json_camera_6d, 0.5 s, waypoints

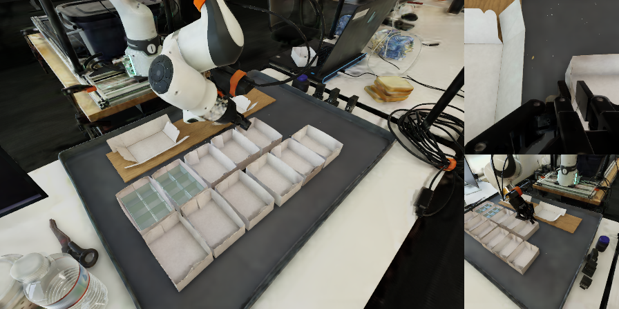R 43 -101 712, 53 14 84, 66 55 -51, 14. Camera 469, 1 -70 -72
{"arm": {"position": [0.043, -0.101, 0.712], "rotation": [0.534, -0.822, -0.197, 0.659, 0.551, -0.512], "gripper": 0.014}}

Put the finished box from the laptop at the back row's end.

{"arm": {"position": [0.047, -0.133, 0.689], "rotation": [0.532, -0.827, -0.183, 0.666, 0.542, -0.512], "gripper": 0.022}}
